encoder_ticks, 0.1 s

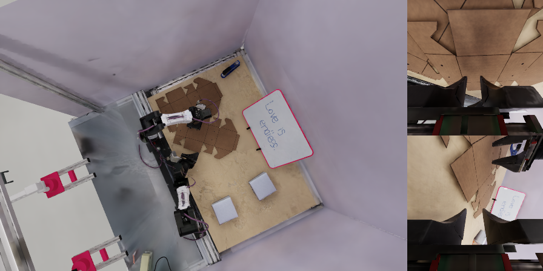R joints 78 103 43 22 29 -61, 194 70 57, 61 56 -55, 51 25 82, 41. L joints -9 99 62 -53 0 -55, 267 234 42, 0 0 -100, 73 -69 0, 36. Camera 236 43 1490, 4 8 -100, 89 -45 0
2933,3225,2543,2296,2376,1359,41,1949,3172,2756,1445,2044,1419,36

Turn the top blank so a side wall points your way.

2938,3254,2540,2329,2389,1354,41,1949,3172,2756,1445,2044,1419,36
